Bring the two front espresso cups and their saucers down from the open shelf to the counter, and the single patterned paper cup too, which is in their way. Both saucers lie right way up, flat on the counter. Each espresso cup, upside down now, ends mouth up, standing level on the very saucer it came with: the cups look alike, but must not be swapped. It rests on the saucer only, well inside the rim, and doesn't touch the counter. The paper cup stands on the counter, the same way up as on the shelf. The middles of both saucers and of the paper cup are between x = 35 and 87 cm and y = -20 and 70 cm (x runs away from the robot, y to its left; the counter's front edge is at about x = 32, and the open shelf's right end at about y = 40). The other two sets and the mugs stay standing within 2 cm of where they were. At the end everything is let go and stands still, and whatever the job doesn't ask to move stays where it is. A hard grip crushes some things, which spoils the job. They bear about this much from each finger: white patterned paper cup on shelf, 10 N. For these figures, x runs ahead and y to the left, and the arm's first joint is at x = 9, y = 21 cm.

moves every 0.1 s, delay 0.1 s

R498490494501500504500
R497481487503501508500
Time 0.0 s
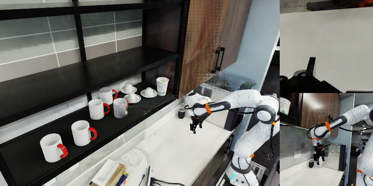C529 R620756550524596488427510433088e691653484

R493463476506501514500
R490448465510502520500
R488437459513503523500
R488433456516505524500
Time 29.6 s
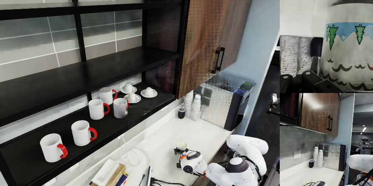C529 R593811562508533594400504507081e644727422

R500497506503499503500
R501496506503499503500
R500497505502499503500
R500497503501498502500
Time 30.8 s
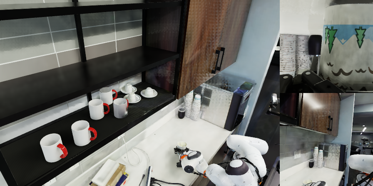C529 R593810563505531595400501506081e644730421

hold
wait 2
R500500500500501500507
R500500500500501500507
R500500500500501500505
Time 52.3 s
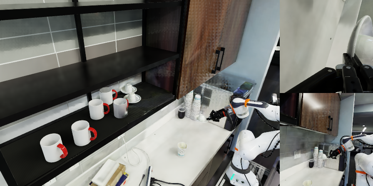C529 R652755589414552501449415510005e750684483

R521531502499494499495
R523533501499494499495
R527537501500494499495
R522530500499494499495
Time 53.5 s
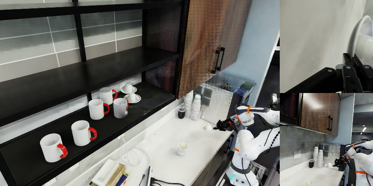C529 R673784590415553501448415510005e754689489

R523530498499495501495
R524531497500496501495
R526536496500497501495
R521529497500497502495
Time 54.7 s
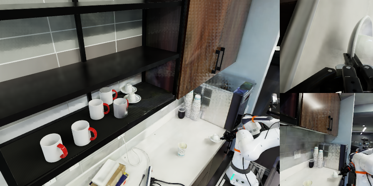C529 R693810586415553505448416515005e760699492

R509518501
R507516502
R505515502
R504516502
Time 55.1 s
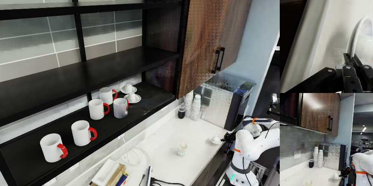C529 R695815585415552506449415515005e761702492

R504516502
R504516502
R504516502
R504514502502498500496
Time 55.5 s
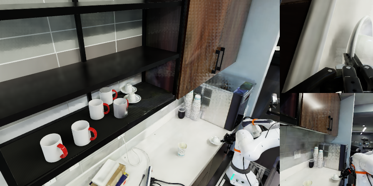C529 R695817585415552506449415515005e762704493

R504511501
R504509501
R504507500501497499496
R505506500501497499495
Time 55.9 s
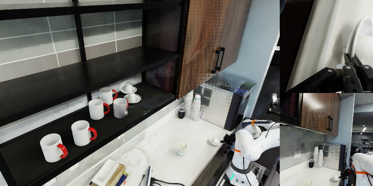C529 R694819586415552507450415515005e763705494

R505506500501497499495
R504505500501497499495
R502504500
hold
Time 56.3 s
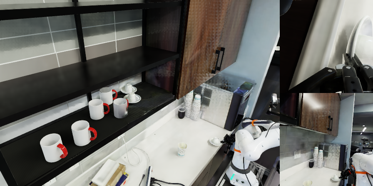C529 R695821586415553507448415514005e763705495

hold
R500498498
R501498497
R501498498
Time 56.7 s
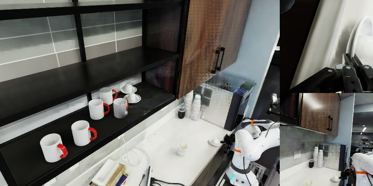C529 R695821586415553505448416513005e763705496

R501499498
hold
hold
hold
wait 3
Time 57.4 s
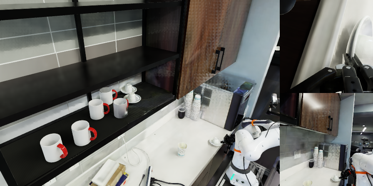C529 R696821586415553505448415513005e763705496

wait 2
R498499500
R498499500
R498501500
R497503501
R498504501
R498506501
R498505502
R498505502
R498505502500500501514
R498505502500500501509
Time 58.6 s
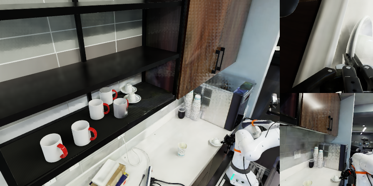C529 R696821585415553505448415513005e763706495

R498504503500500501509
R499504503500500500506
R500504503
R501504503
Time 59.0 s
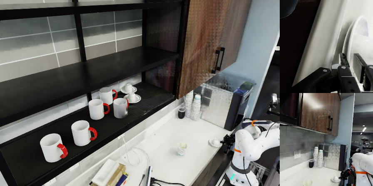C529 R695822585415552505449415513014e763706495

R502503503
R501502502
hold
hold
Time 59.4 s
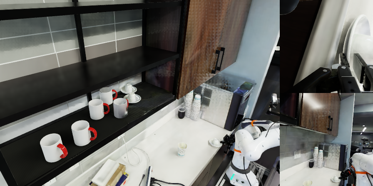C529 R695822586415552505449415513014e763707496

hold
R506497500
R511494499
R518489499497502501512
R522484498495503502512
R519482497490505504509
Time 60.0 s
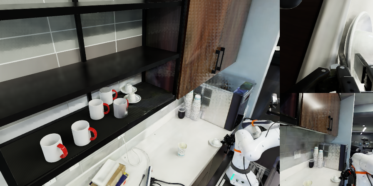C529 R698822587415552505449415513022e763707496

R514482498485507506500
R509482500480509508500
R506483501476510509500
R506485502474510509507
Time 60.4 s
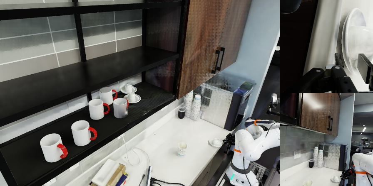C529 R702819587412548505455415526027e763707495

R505487502473509509507
R505487503472508509507
R506487504472508509500
R505487504472508509500
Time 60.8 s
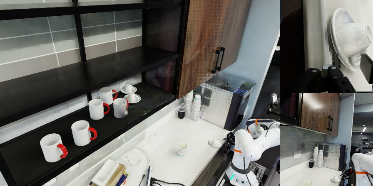C529 R703817588409541503466420550034e763707499

R505487504472508509500
R503488503472507509507
R501488503471507509507
R498489504471506508515
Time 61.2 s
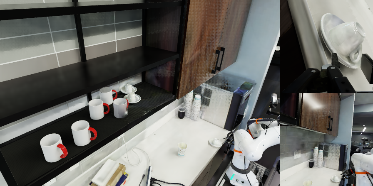C529 R704816588406533500476433570038e763708504

R495489504471506508510
R493489505471505509517
R492489505471505509509
R493490505471505509517
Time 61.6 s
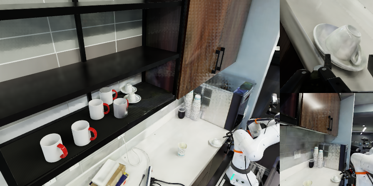C529 R702815588404527497484453587056e762709509

R493490506471504509510
R494490506472504509517
R494490506473504508508
R495490506476503507515
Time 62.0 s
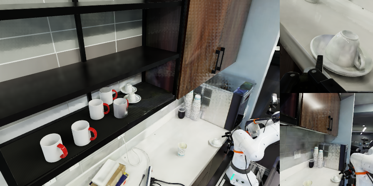C529 R699815589402519494489476596075e761711514

R496490506478502507507
R498489506482502506506
R499490506486502505500
R500490506490502504500
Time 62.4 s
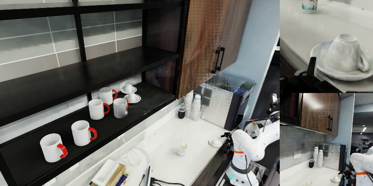C529 R697815589401514492491493599086e761713517

R501489505493502503500
R502489505495502503500
R502489505495501503500e501501498
R502489505496501503500
